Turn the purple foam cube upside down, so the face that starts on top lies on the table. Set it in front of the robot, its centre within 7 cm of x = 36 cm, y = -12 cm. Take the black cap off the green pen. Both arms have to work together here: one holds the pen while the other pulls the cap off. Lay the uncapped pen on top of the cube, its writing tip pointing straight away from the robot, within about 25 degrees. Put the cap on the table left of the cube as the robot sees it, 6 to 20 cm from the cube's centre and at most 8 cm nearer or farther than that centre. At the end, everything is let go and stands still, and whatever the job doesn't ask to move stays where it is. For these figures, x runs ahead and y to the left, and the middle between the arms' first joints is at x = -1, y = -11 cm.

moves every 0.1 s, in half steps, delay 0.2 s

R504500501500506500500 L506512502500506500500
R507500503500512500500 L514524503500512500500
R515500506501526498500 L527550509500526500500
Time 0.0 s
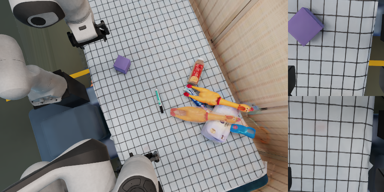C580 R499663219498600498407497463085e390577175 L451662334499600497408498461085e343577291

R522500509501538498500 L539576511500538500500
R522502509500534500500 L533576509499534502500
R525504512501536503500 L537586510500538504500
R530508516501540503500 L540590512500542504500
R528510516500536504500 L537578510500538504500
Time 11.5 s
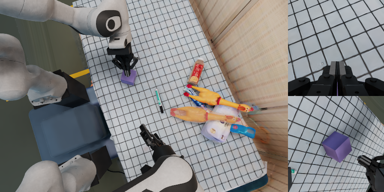C580 R507670246461568562443429542085e427569188 L484698313510574434401516502001e396572312

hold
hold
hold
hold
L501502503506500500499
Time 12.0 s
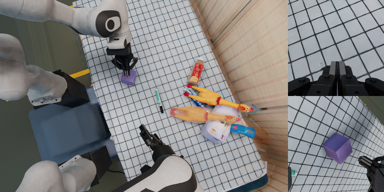C580 R506670246461568562443429542085e427569188 L483698312510574434401516502001e395572312

L500504504511502500499
L499510508525504502514
L497514514537506504508
L494516515547510506523
L495514513552510506512
L495514513552510504530
L494516515553510502518
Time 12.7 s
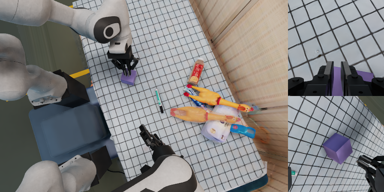C580 R506670246461568562443429542085e427569188 L483700314506586450401512508022e393571310

L493516517552512504530
L494516519551512503518
L497516518551512503530
L500514517549510502518
L499512513539510500530
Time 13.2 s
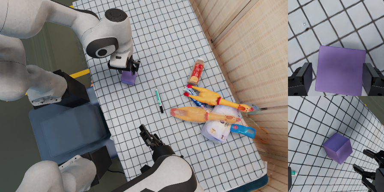C580 R506670246461568562443429542085e427569188 L482702317501598480401504516055e389570307

L501510509530508499518
L501506509520506499515
L501504509511504500500
L503502510507504499500
L503500510505504498500
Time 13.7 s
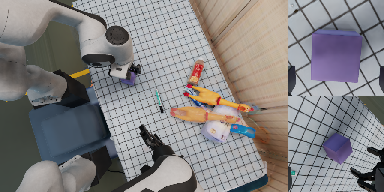C580 R506670246461568562443429542085e427569188 L482703318499600497402500519085e389570305

L503500510505504498500
L503500510504504500500
L501502507
L500502506
L500502504
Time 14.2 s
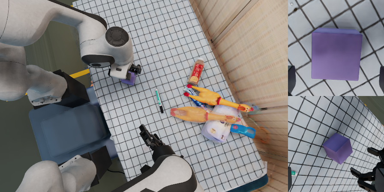C580 R506670246461568562443429542085e428569188 L482703318500600499402500521085e389570305

hold
hold
hold
hold
L503516499
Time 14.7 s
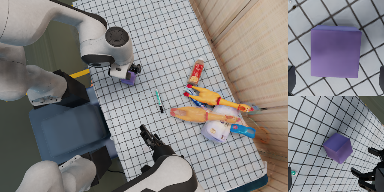C580 R507670246461568562443429542085e428569188 L482703319500600499402500521085e389570305

L503530499500502500500
L503558497500506500500
L505578498499506502500
L505572498499506502500
L507566499
L509558499
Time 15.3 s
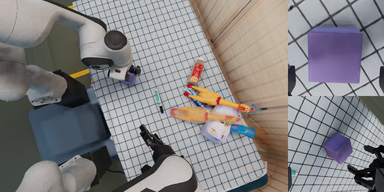C580 R507670246461568562443429542085e428569188 L482709319501600500403501523085e392571306

L510550502
L510548502
L507536503
L507534503
L509532504
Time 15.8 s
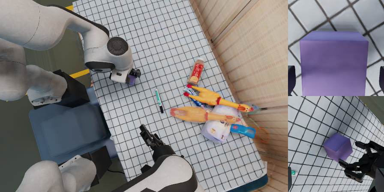C580 R507670246461568562443429542085e428569188 L482718318501600500403501524085e400573308

L509532504
L509534504
L509530504
L509530506
L509530506
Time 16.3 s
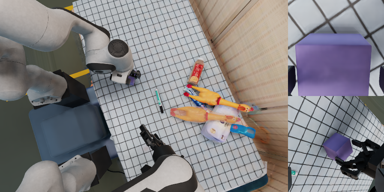C580 R507670246461568562443429542085e428569188 L482721318501600500403501525085e403574308

L510528506
L510524506
L510518506
L510516506
L510512506
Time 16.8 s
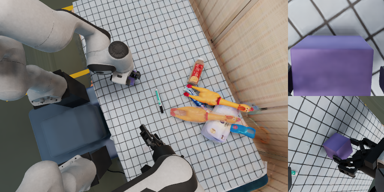C580 R507670246461568562443429542085e428569188 L481724318501600500403501525085e406575309

L510512506
L510510506
L507506505
L504502501
hold
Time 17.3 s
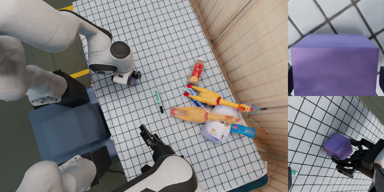C580 R507670246461568562443429542085e428569188 L482726319500600500403500524085e408576309

L499496497
L499496497
L497496497
L497496497
L497496497
L497496497
L497496497
L497496497
L498496499
L498496499
L497496501
L497496501
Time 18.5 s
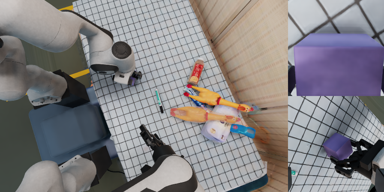C580 R507670246461568562443429542085e428569188 L483726318500600500403500525085e409576310

L497496501500500500460
L496498500500500500460
L496498500500500500460
L496500500499500502460
L496500499499500502460
L496500499499500502460
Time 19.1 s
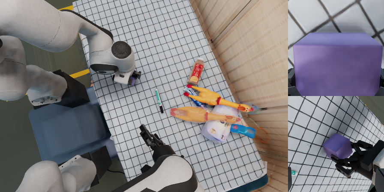C580 R507670246461568562443429542085e428569188 L483725319500600500403500524067e408576309

L496500499499500502460
hold
hold
hold
hold
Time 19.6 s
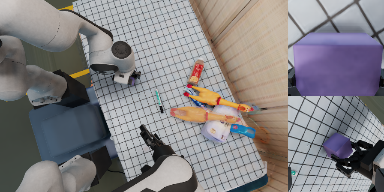C580 R507670246461568562443429542085e428569188 L483725319500600500403500524066e408576309

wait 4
R499500502501500503500 L501484498
R500502506505502504500 L501468498
R499504513511504511500 L503444493490496498490
R499506519516508515500 L508424486482494497490
R502508527522510520500 L511424478469492496490
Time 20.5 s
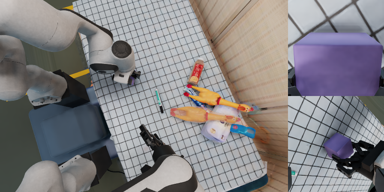C580 R506670246460568562444429542085e429569188 L482723318499600499403499523066e405575309

R504508532525512523500 L516432476461490495490
R506508533525512523500 L520444476455488493490
R510508534528514522500 L524454477455488495490
R512506535528514522500 L528460479452486496490
R514504536529514520500 L530460480452486496490
